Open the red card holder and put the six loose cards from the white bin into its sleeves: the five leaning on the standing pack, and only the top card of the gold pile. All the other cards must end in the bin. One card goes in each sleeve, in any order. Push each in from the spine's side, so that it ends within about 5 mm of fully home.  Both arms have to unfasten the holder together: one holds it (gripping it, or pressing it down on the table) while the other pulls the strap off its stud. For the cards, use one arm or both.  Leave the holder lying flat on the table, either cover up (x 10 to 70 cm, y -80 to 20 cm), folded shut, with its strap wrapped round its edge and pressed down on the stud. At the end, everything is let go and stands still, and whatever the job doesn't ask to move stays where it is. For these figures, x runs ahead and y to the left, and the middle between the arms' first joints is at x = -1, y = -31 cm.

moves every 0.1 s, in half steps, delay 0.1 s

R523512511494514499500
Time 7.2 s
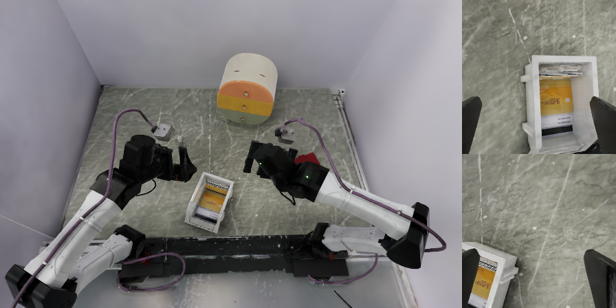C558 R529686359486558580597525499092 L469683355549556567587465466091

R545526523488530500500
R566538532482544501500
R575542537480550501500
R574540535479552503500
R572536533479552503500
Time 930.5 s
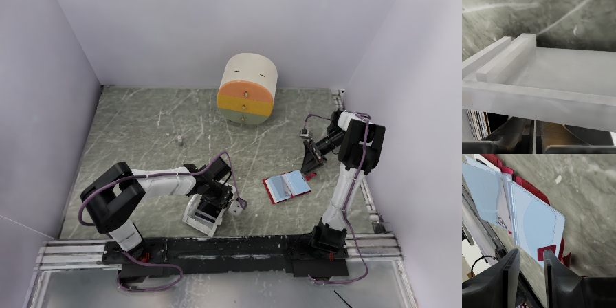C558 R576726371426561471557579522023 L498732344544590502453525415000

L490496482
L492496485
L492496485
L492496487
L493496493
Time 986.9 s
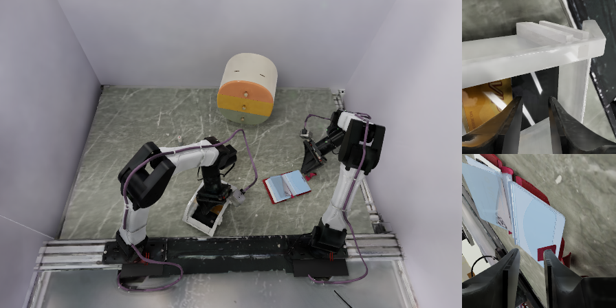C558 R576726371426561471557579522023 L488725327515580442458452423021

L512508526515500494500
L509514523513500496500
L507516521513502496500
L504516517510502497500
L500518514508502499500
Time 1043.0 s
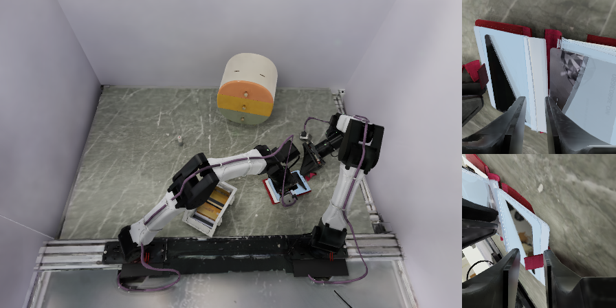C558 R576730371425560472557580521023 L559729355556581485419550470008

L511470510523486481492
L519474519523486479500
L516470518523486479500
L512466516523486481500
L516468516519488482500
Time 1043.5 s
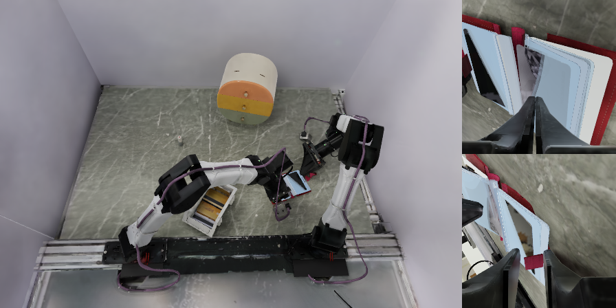C558 R576730371425560472557580521023 L556729354557582496421554471000

L520468515512492484500
L524468516509494483500
L522468515507496483500
L522468513507496483500
L522468513507498483500
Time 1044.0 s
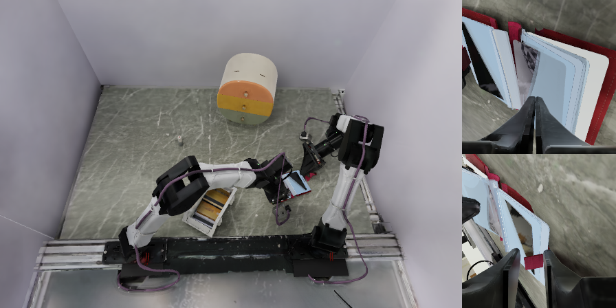C558 R576730371425560472557580521023 L556729355557582501422555471000

L523468511507498483500
L523470511506500485500
L519474509506500487500
L513482506503500492500
L508492501
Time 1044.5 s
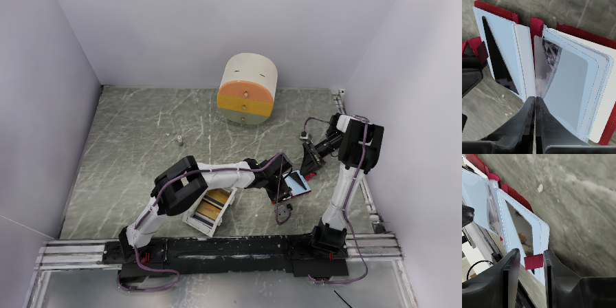C558 R576730371425560472557580521023 L559725356563578504426561472000

hold
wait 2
R500490498 L498512500
R500484498 L494522497
R500480500 L494526497
R496480499 L493532495
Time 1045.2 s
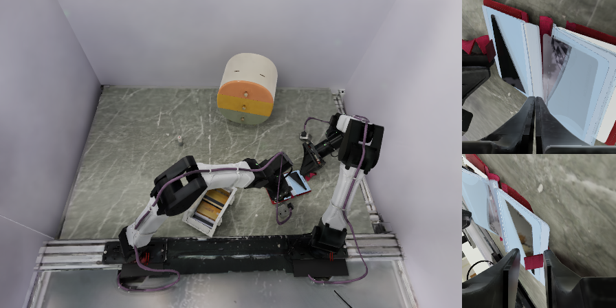C558 R576730371425560472557580521023 L559726356563577504427562472000

R490480497 L494532497
R488480496 L496532497
R488482496 L496536497
R487484494 L497542495
R485486494 L495544495
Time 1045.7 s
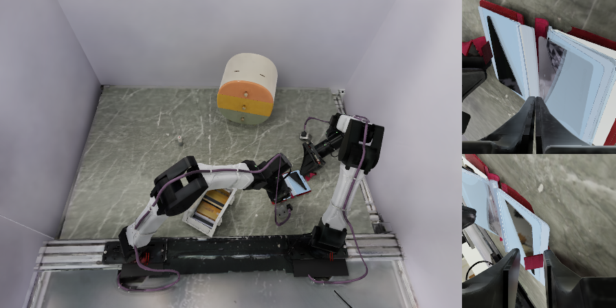C558 R576730371426561472557579521023 L559727356565576504427563472000

R484484496 L493544495
R486484496 L493544495497502506500
R486484496 L491544495497500506500
R486484496 L491542493497502508500
R486484496 L491542493495502507500
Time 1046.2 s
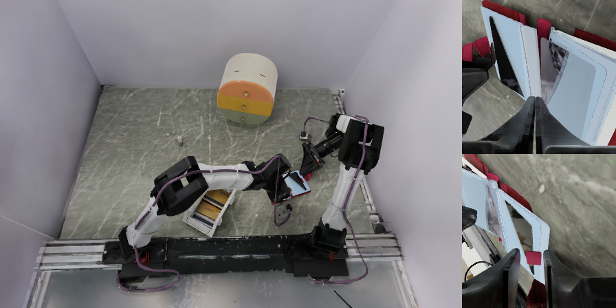C558 R576730370426561472557579522023 L559727356565576505428564473000

R488484496 L492536497495500507500
R488484496 L495534495497502506500
R488484496 L495526493
R488484498 L497514495
R488484498 L495514495
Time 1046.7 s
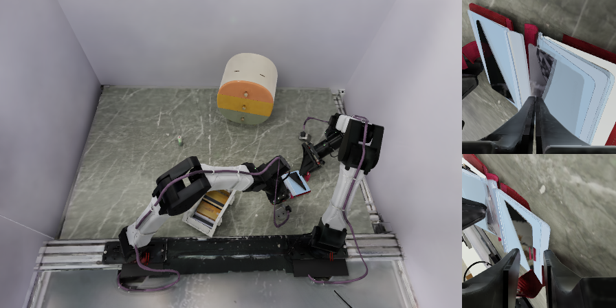C558 R576730370426562472557579523023 L559730356565576504427563472000

R488484498 L493512495
R488484498 L495512495
R488484496 L493512495
R488484496 L495512495
R488484498 L495512495
R488484496 L495512495
R488484498 L495512495
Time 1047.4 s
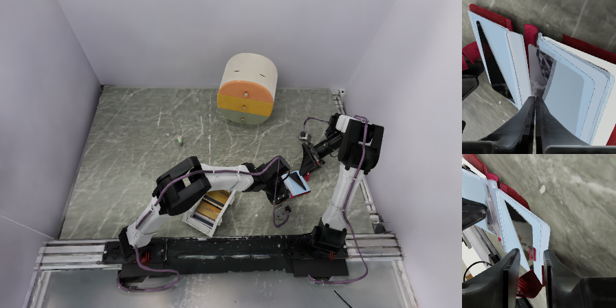C558 R576730370426562472557579523023 L559730356565576504427563473000

R488484498 L495512495
R494484501 L493512495
R499484504 L493510495
R503484505 L493510495
R505478509 L495510495
R505472511 L493510495
R505472511 L495510495
R505472511 L495510495
R503472508 L495508495
R501470506497506506500 L495510495
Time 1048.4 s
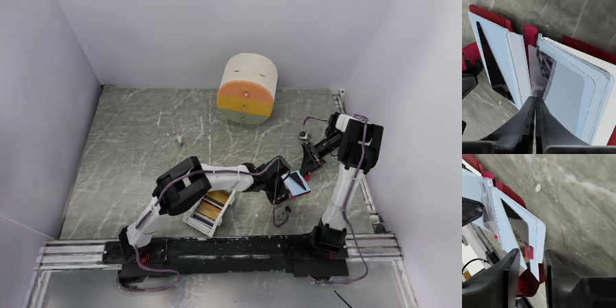C558 R577730371428563471558577524023 L559730356565576504427563473000

R499470506497506506500 L494510497
R499470506497506506500 L494508497
R495470503495506505500 L494508497
R492472497493504505500 L497506495
R493476493493504507500 L497506495
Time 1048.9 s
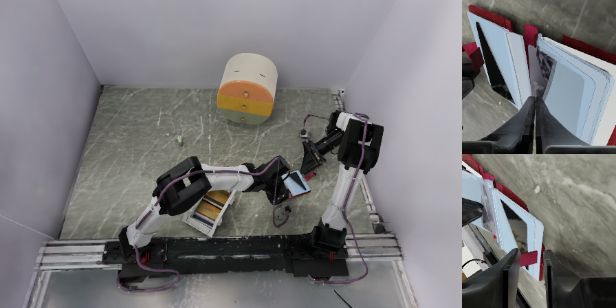C558 R577729372428564471558577525023 L559730356565576504427563473000

R493482495495504505500 L496506497
R494488499497504504500 L496506497
R496494501 L496506497
R497496504 L496506497
L496506497
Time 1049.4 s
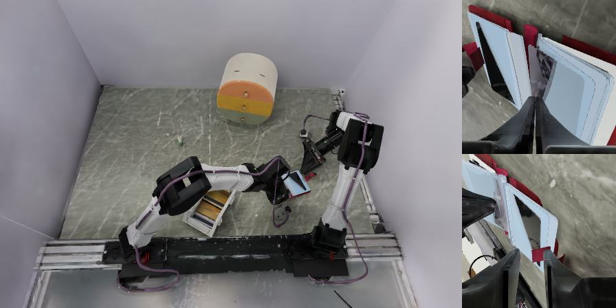C558 R576727371427561470557579522023 L559730356565576504427563474000

L496506497
L496506497
L496506497
R496502497 L496506497
R493504495 L496506497
R487506492 L496506497
R489504492 L496506499
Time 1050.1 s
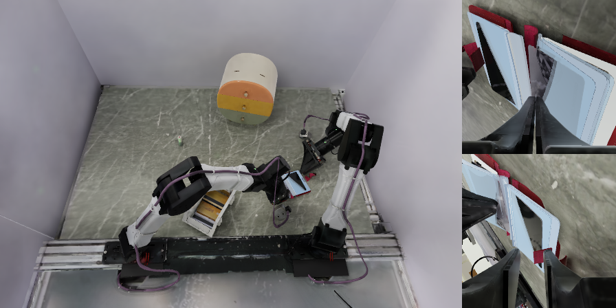C558 R576727371426560470557580521023 L559730356565576504427564474000

R490504497 L496506497
R492502501506500499500 L496506497
R492504501506500499500 L496506497
R492504501 L496506497
R494504501506500499500 L496506497
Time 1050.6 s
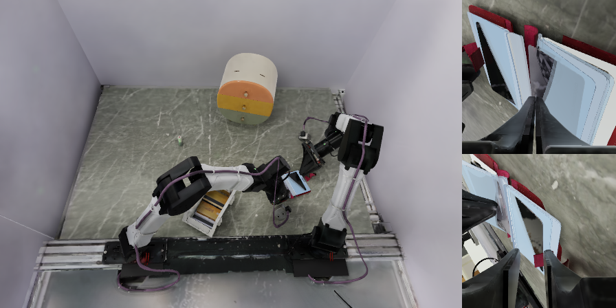C558 R575728369425560470557580519023 L559730356565576504427564474000

R494502501506498499500 L496506497
R496502501506498499500 L496506497
R496500501507498497500 L496506497
R496500501507498497500 L496506497
R496500501 L496506497
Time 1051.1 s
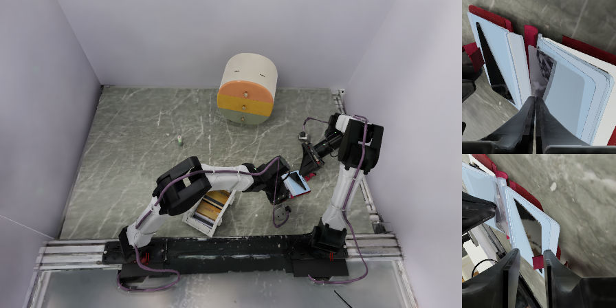C558 R575728369425560471557580520023 L559730356565576504427564474000

R497500504 L496506497
L496506497
L496506497
L496506497
L496506499
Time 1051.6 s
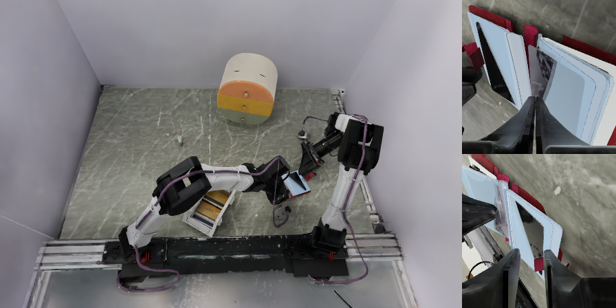C558 R574728370426562472557579523023 L559730356565576504427564474000

L496506499
L496506499
L496506497
R499502496 L496506497
R495502495 L496506497
R493502495 L496506497
R491502495 L496506497
R490502497 L496506497
R490502499 L496506497
R488502498 L496506497
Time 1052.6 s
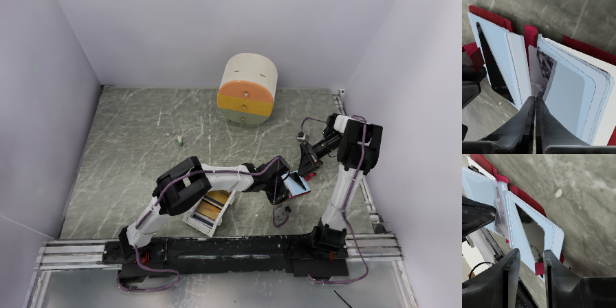C558 R573729369427562472558579522023 L559730356565576504427564474000

R486504496 L496506497
R486504498 L496506497
R486504498 L496506497
R486504496 L496506497
R486504496 L496506497
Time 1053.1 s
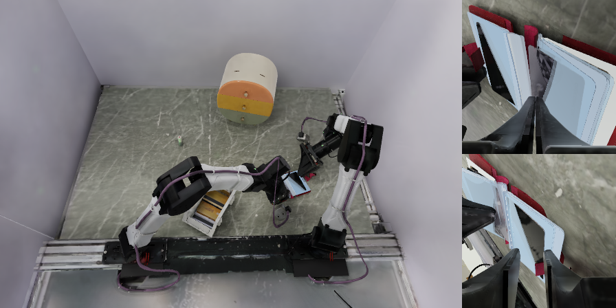C558 R573729369427562473558578522023 L559730356565576504427564474000

R486504496 L496506497
R486504498 L496506497
R488504498 L496506497
R488504498 L496506497
R488504498 L496506497
R488504498 L496506497
R488504498 L496506497
R488504498 L496506497
R488504498 L496506497
R486502496 L496506497
R484500496 L496506499
R482500495 L496506499
R480500495 L496506499
